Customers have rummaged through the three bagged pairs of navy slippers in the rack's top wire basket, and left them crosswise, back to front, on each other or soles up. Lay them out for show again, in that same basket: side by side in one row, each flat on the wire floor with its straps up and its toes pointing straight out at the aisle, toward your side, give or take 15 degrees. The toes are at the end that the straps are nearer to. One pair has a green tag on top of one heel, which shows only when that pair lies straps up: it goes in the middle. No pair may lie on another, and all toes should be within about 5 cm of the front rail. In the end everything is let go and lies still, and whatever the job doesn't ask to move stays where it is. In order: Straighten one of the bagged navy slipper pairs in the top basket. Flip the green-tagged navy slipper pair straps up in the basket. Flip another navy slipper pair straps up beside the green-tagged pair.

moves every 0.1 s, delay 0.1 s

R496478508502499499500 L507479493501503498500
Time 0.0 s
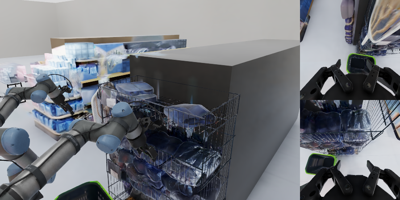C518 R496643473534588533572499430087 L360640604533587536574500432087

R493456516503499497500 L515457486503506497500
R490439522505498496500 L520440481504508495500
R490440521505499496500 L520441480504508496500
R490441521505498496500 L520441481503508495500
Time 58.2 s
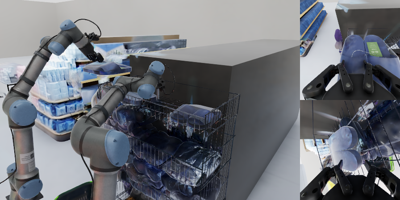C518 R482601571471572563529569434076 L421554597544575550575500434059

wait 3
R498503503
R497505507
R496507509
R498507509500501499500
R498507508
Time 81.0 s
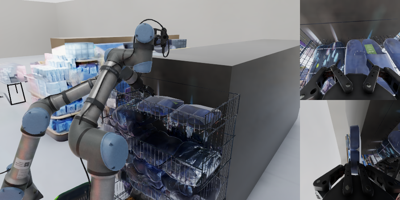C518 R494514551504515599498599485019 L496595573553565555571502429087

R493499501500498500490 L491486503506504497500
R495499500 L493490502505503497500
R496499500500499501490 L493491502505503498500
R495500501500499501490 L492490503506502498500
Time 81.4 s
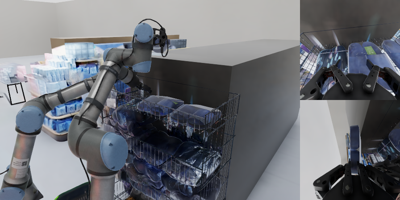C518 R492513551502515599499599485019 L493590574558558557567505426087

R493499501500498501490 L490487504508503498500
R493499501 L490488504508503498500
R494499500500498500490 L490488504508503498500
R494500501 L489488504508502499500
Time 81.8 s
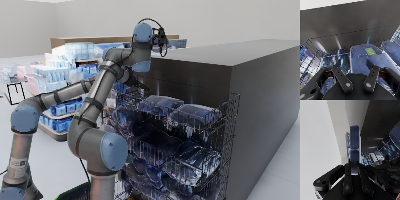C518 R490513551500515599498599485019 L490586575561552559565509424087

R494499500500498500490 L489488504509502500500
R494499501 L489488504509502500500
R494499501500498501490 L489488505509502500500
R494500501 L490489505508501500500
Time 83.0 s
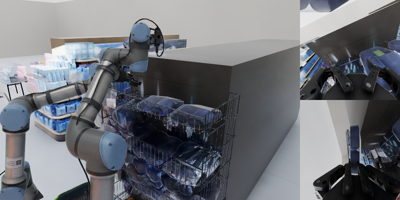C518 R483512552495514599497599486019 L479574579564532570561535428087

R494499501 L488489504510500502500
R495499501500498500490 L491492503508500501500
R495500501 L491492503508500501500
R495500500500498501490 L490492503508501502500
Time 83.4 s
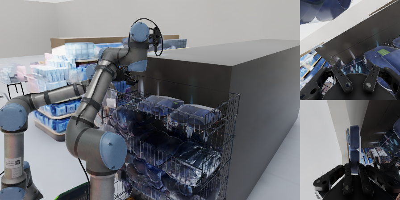C518 R481512552493514599498599486019 L474570581563524574560545434087

R494500501 L488489504510501503500
R494499501500498501490 L488489505510500502500
R495500501 L492492503508500502500
R495499500 L491493503507500501500
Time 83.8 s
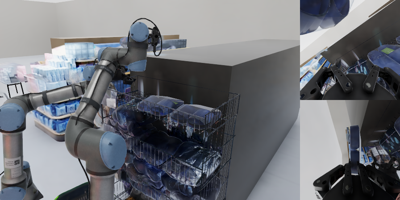C518 R479511552491514599497599486019 L470566582563517575558555439087

R495500501500499500490 L490492503508501502500
R494499500500498500490 L488490504510501501500
R494499500 L488489504510501502500
R495500501500498501490 L491492503507501501500
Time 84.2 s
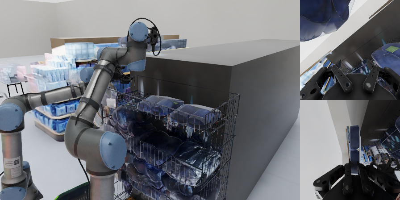C518 R477511552489514598497599486019 L466563583564510576556562445087

R495499501 L490492503508501501500
R494499500 L490492503509501501500
R494500501500499500490 L488490503510501501500
R493499500500498500490 L488490503510501501500
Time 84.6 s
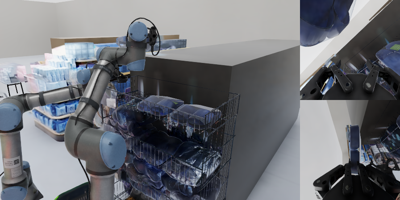C518 R475511552487513598497599486019 L462559584565502576555568452087

R495499500 L491492502507501501500
R495499501500498501490 L491493503508501501500
R495500502 L490492503508501501500
R493500501 L488491503511501500500
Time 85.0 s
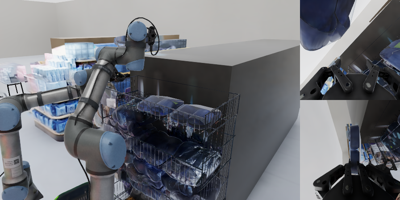C518 R473510552486513598497599486019 L459556585566496575553573457087

R493500501500498500490 L488490503511501500500
R495499500 L492494502507501500500
R495499500 L491493502507500500500
R496500501500499501490 L490493502509500499500
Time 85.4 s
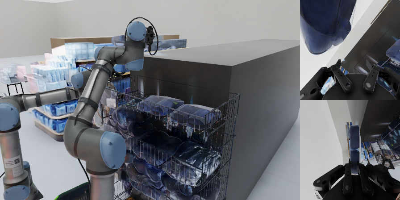C518 R470510552483513598496599486019 L454553586566486573553578467087

R494500501 L487491503512500499500
R493498501500498501490 L488492503511501499500
R493499501 L488492502511500499500
R493499501500498500490 L488492502512500499500
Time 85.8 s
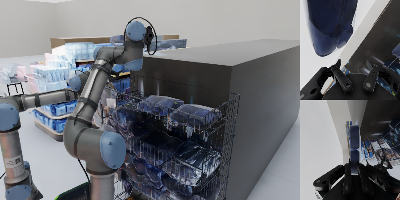C518 R468510552481513597496599486019 L450550586566476571554581477087

R493500501 L487492502512499498500
R494499501500498500490 L490493502510500499500
R494499501 L489494501510500498500
R493499500500498501490 L488494501511500499500
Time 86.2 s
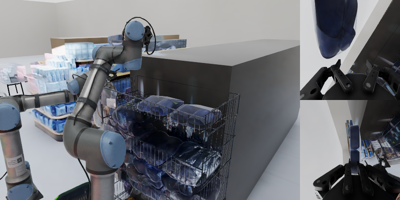C518 R466509553480513597496599486019 L446547587566465567556582489087

R492500501 L486493502513499498500
R494500500500498501490 L490494502510499499500
R494499500 L490495501510499498500
R494499500501498501490 L490496501511500499500
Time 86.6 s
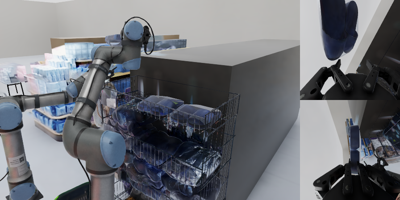C518 R463509553477512597495599486019 L441544587564454561558582501087

R493499501501498501490 L486495501513499498500
R495499501 L491497502509500499500
R494499501 L490496500509499499500
R493499501500498500490 L490497501510500500500
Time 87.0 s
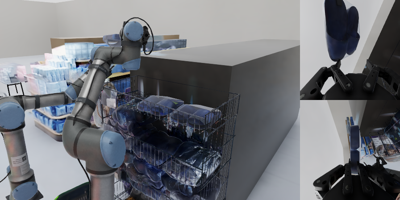C518 R461509553475511596495599487019 L437542587563445555559580512087

R492500501 L486496500514499500500
R494499500 L489497501510500500500
R494500501500499501490 L489497500510499501500
R493499500500498501490 L488498500510499502500
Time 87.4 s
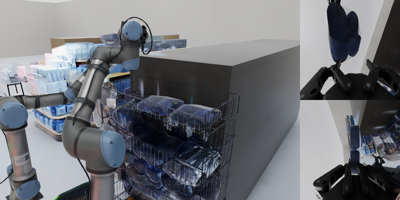C518 R459508553474511596495599487019 L432540587562437547559577524087

R491499500 L485497499513499502500
R493499500500498500490 L488497499510500501500
R493500501 L488497499510500501500
R493499501500498500490 L487497498510500502500
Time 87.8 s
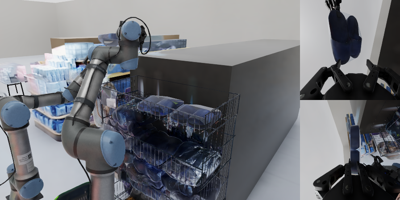C518 R456508553471511595495599487019 L427539586563433538558574535087

R492499501500498501490 L484497499512500503500
R494499501 L488498499510500502500
R493499501500498501490 L488497499511500501500
R492499501500498500490 L488496497512501501500
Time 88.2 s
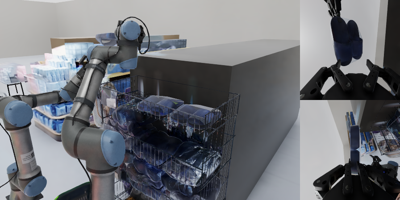C518 R453507553469510595494599487019 L422538586565430529556570545087

R491499501500497500490 L485495498514501501500
R494500502 L491498499509501501500
R494500501500498501490 L491496500510502500500
R492500501 L491494499512503499500
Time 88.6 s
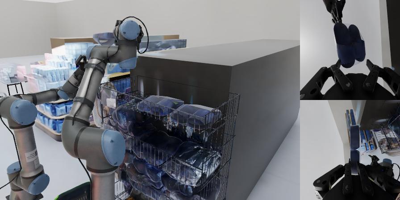C518 R451507553467510594494599487019 L418536584566427517556563554087

R492499501500498501490 L489493499514503499500
R492498500 L491493498514504498500
R492499501500497500490 L491492499514505497500
R493500502 L492492500513505497500
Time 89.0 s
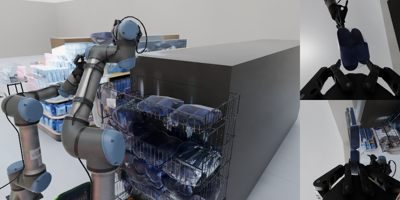C518 R448506553465510593494599488019 L414534583565424504558554561087

R493499501 L494493500511504497500
R494499501500499501490 L495493499511504497500
R494500501 L495492499511505496500
R496500500500498501490 L497495500508504497500
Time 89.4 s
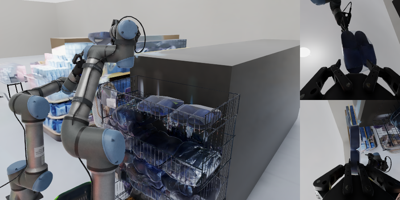C518 R445506553463509592494599487019 L411531582561422486565539565087

R495500500 L498495501507503498500
R495499500 L498495501507503498500
R496500501500499500490 L497494500508503498500
R496500501 L498495500507503497500
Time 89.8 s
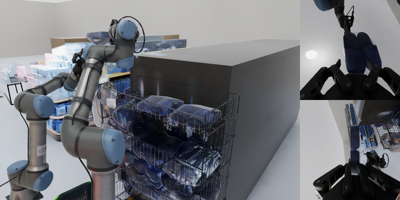C518 R443506553461509592493599487019 L410528582558422475569530566087

R496499500 L498496500507503498500
R498500501 L499497501505502498500
R497500500500499501490 L500497501503502499500
R496499500 L501497501502501499500
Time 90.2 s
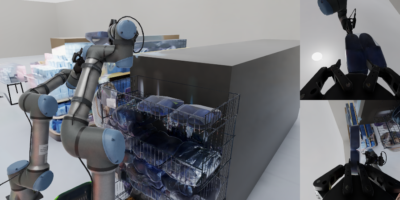C518 R442506554460509591493599487019 L409527581555423467572523566087

R496499500 L500497500503502499500
R496499500500499500490 L500498500503501499500
R497500501 L500498501503501499500
R496500500 L501498501
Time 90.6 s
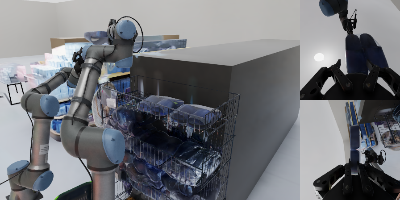C518 R441505553459509591493599487019 L409526581553424464573520565087

R497501502500499500490 L501498501502501499500
R498501501 L500498501502501499500
R498499500 L500497501502502499500
R498500501 L500498500502502499500
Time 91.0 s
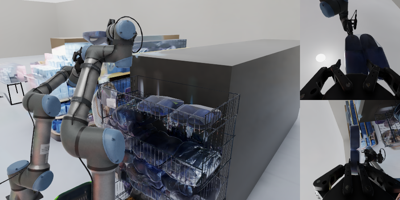C518 R440505553458508590493599488019 L409525581552424461574517565087

R497500501500499500490 L500498501
R497500501 L500498500502501499500
R497499500 L501498501502501500500
R498500501500499501490 L501498501502501499500
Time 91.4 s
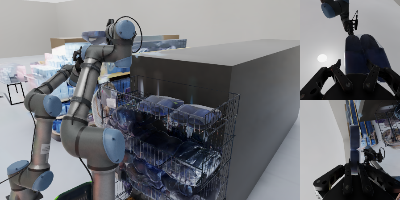C518 R439505553457508590493599488019 L409524580551425458575515564087

R498501502 L501499501502501500500
hold
R501501502
L501501502
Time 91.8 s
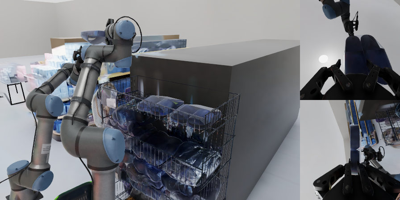C518 R438505553456508590492599488019 L409523580550426456576513564087

L501501502
hold
hold
hold
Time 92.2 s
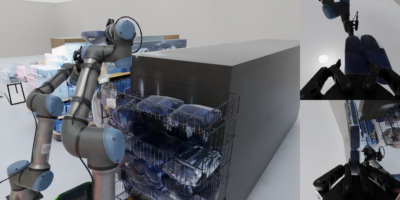C518 R438505554457508590492599488019 L409523581550426456576513564087

hold
L508493498500503499500
L516487497499506499500
L519480492499507499500
L515479489499506500500
L512477486500505500500
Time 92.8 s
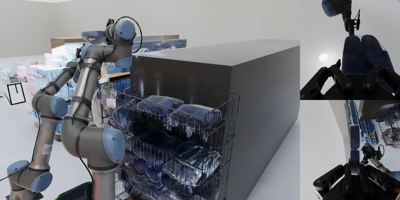C518 R438505554457508590492599487019 L414518579547425453580513559087

L512477486500504499500
L508485491500503499460
L504494496500501500460
L500500500500500500460
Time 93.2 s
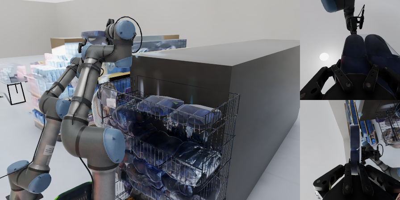C518 R438505554456508590492599488019 L418511575544425451582512555077

L500500500500500500460
L499499498500500500460
L499499498500500500460
L499499499500500500460
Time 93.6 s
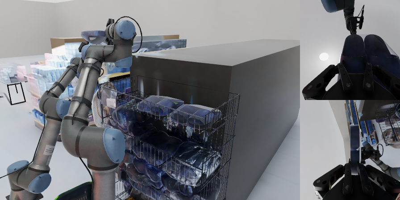C518 R438505554457508590492599488019 L418512575544425451582513555059

hold
hold
hold
hold
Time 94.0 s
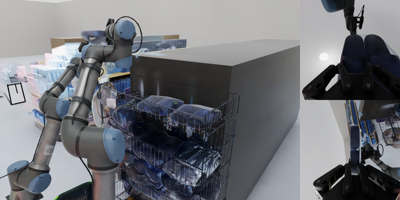C518 R438505554457508590492599488019 L418512575544425451582513555059

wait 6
R499501500500500500533
R499501501500500500533
R499501501500500500533
R500499500500500500522
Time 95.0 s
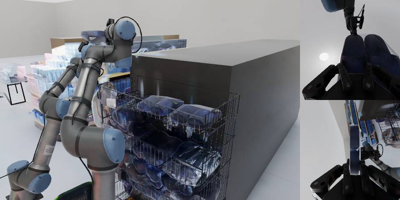C518 R438505554457508590492599488037 L418511575544425451582513555059

R500500499500500500509
hold
hold
hold
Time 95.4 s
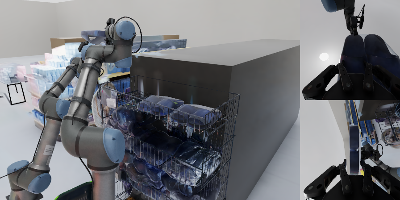C518 R438505554457508590492599487052 L418511575544425451582513555059

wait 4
R503499495
R505499489
R507499485
R507500486
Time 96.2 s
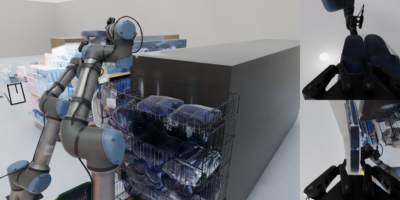C518 R439505551457508590492599488052 L418511575544425451582513555059

R508499486
R508500486
R508500486
R506500488
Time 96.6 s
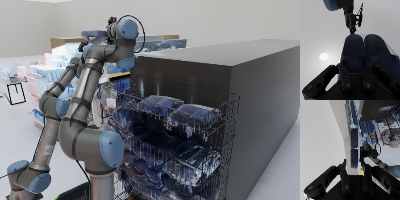C518 R442504546457508590492599488052 L418511575544425451582513555059

R506500490499500499500 L502496501493498504490
R505501492 L503491503486496507490
R507501493499501497500 L504488504480495510490
R508502494499501495500 L503488505480495509490
